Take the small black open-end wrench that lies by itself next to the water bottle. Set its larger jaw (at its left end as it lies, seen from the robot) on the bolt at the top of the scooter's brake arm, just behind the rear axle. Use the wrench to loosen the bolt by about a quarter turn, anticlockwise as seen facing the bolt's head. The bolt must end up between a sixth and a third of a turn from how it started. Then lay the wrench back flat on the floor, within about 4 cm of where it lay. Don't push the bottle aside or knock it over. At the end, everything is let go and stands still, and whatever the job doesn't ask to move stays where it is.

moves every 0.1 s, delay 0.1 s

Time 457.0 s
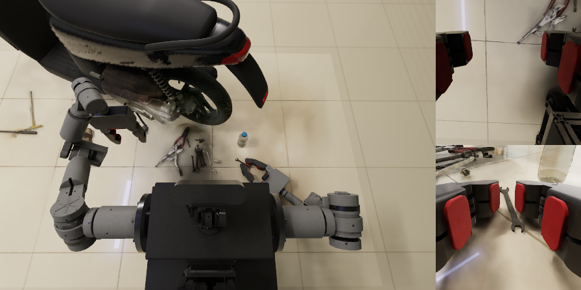C569 R548853353432529567570500571044e626753271 L393773362501600500600499501106e362710324

hold
R500499500500500500505
R500501499500500500509
hold
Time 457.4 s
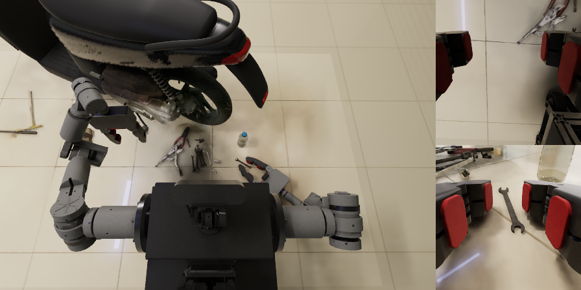C569 R547853353432529567570501571045e626753271 L393773362501600500600499501106e362710324

R500500500500500500514
hold
hold
R500500500500500500513
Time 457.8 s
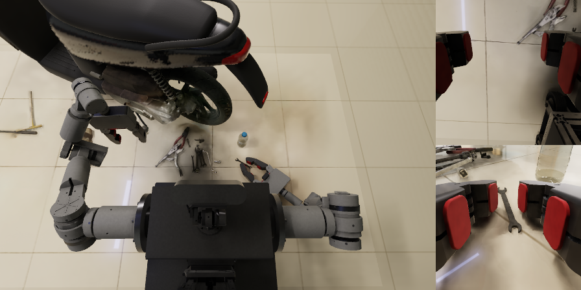C569 R548853353432529567571501571048e626753271 L393773362501600500600499501106e362710324

hold
R500500500500500500508
hold
hold
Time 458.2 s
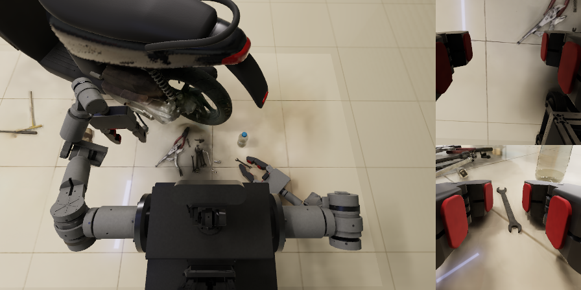C569 R548853353432529567571501571044e626753271 L393773362501600500600499501106e362710324

R500500500500500500515
hold
hold
R500500500500500500516
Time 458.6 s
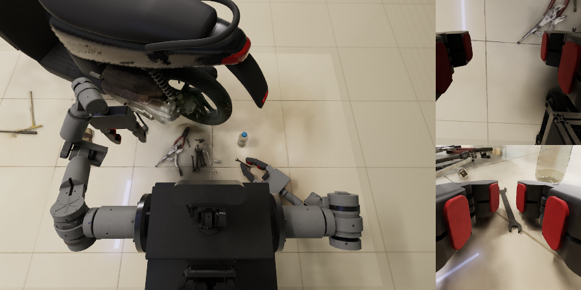C569 R548853353432529567571501571046e626753271 L393773362501600500600499501106e362710324

hold
R500500500500500500506
R500500500500500500510
hold
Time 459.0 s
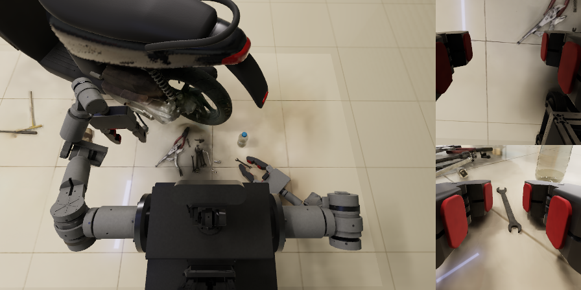C569 R548853353432529567571501571047e626753271 L393773362501600500600499501106e362710324

R500500500500500500513
hold
hold
R500500500500500500513
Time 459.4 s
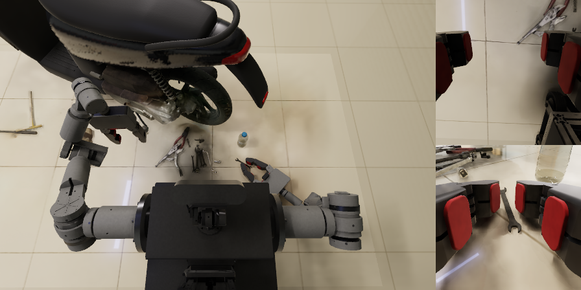C569 R548853353432529567571501571045e626753271 L393773362501600500600499501106e362710324

hold
hold
R500500500500500500514
hold
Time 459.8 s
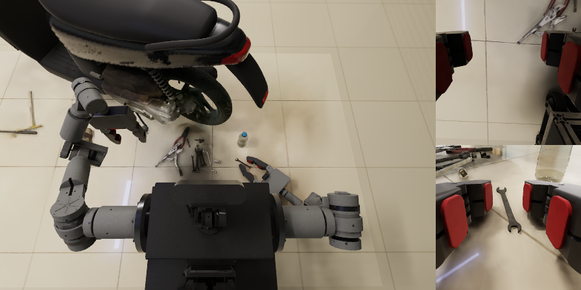C569 R548853353432529567571501571050e626753271 L393773362501600500600499501106e362710324

R500500500500500500507
R500500500500500500506
hold
R500500500500500500513
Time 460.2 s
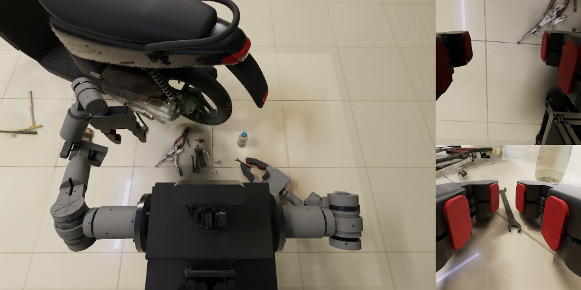C569 R548853353432529567571501571046e626753271 L393773362501600500600499501106e362710324

hold
hold
R500500500500500500515
hold
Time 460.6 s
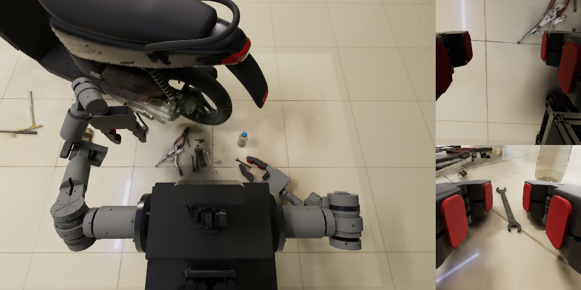C569 R548853353432529567571501571052e626753271 L393773362501600500600499501106e362710324

R500500500500500500506
R500500500500500500512
hold
R500500500500500500512
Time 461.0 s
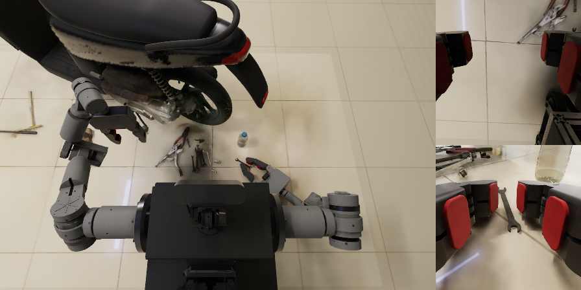C569 R548853353432529567571501571047e626753271 L393773362501600500600499501106e362710324

hold
hold
R500500500500500500514
hold
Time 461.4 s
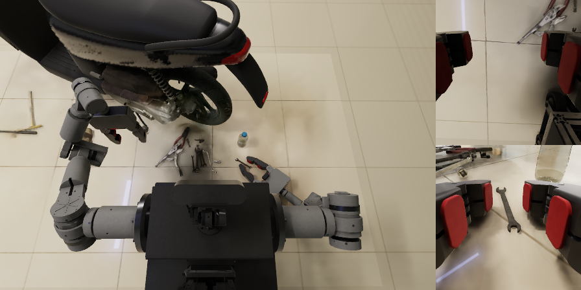C569 R548853353432529567571501571052e626753271 L393773362501600500600499501106e362710324

R500495500500500500506
R500491500500500500510
R502493505500501500540
R504496509500502499540
